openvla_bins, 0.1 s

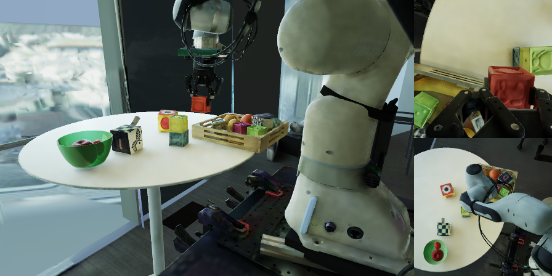R -21 -126 926, -9 98 17, -93 -14 33, 49. Camera 325, 0 -95 -31

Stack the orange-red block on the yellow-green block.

116 128 127 132 127 126 25
